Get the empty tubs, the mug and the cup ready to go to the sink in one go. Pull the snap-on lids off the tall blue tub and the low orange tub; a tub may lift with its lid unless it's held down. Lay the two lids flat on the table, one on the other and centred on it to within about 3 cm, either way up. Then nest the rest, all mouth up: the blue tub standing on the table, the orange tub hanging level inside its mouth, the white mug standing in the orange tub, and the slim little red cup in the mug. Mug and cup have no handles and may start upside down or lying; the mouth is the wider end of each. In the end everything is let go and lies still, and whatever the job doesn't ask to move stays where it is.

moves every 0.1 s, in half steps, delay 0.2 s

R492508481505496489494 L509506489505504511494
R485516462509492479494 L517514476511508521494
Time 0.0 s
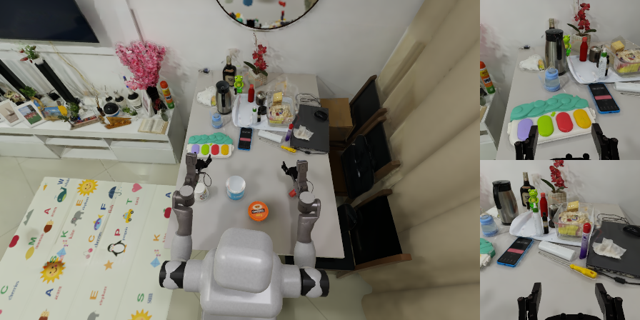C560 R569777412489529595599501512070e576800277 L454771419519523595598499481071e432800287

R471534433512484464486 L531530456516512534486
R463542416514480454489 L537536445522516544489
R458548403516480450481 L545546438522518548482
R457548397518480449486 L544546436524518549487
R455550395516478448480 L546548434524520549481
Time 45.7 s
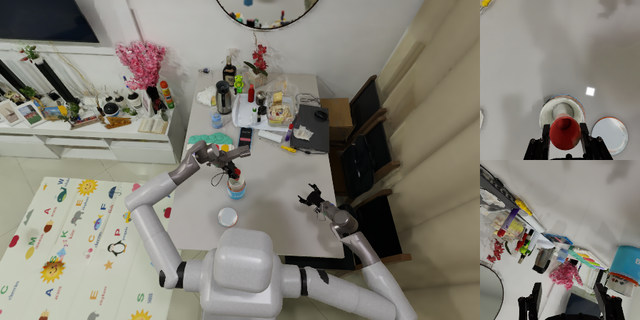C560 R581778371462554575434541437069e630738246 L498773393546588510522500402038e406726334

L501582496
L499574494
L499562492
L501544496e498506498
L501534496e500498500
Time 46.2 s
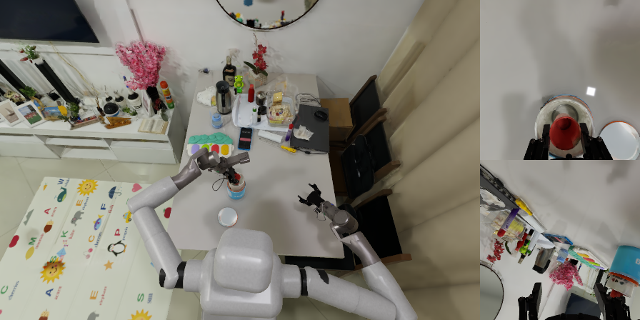C560 R581778371462554575434541437069e630738246 L498790393546588509522499402038e406732334

L498516500500500502514
L500504500500500500509
L500500500500500500507
hold
hold
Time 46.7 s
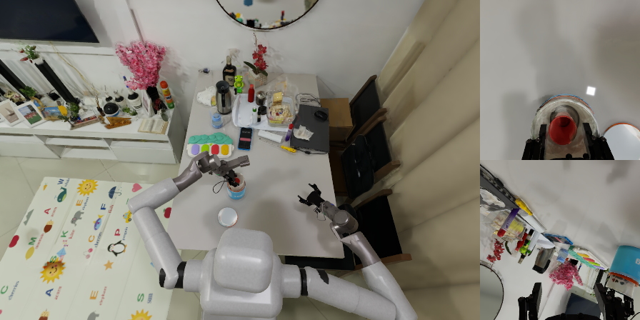C560 R581778371462554575434541437069e630738246 L498794392546589509521499402047e406733334

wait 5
L500474498
L500448498
L493422507503498496508
L484414514505496493508
L434444534507492491518
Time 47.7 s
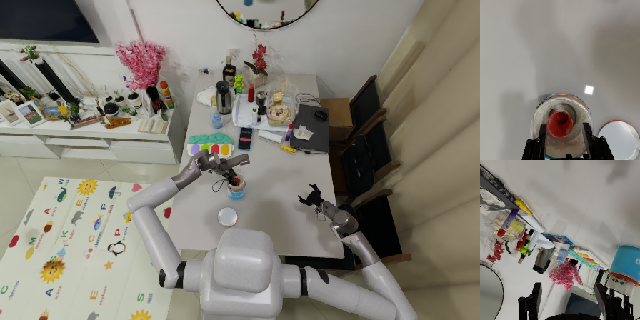C560 R581778371462554575434541437069e630738246 L498788392546589508522498402048e405730333

L394476552509488489514
L370508559507484489512
L379518551507486489505
L406518538503488492500
L433510527501492494500
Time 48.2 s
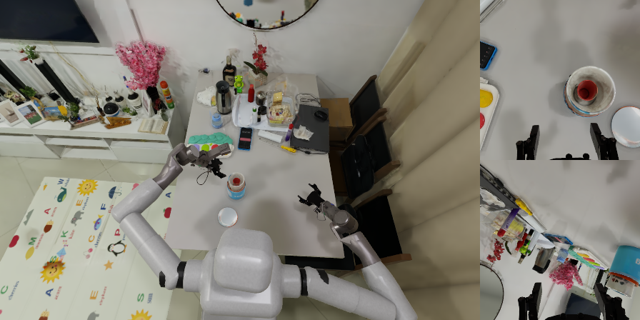C560 R581778371462554575434541437069e630738246 L475780403553583518530502405069e394728324

L469504514
L487502506
hold
hold
hold
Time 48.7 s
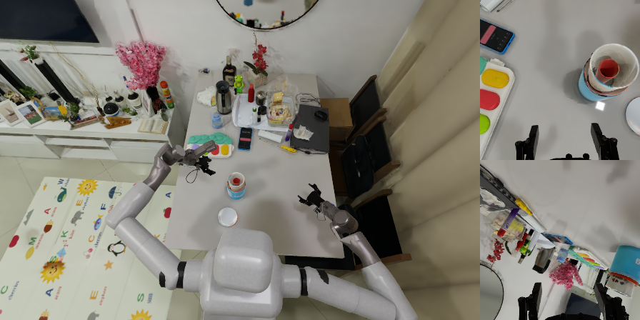C560 R581778371462554575434541437069e630738246 L466781406555581521533501406069e390729320

hold
hold
hold
hold
hold
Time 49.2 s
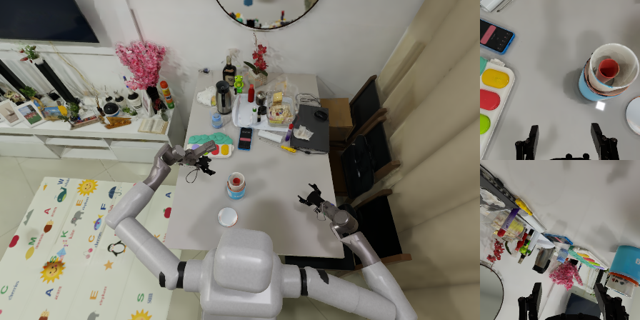C560 R581778371462554575434541437069e630738246 L466781406555581521533502406069e390729320

hold
hold
hold
hold
hold
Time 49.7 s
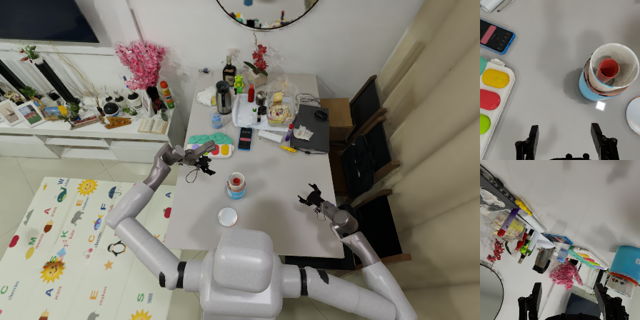C560 R581778371462554575434541437069e630738246 L466781406555581521533502406069e390729320

done
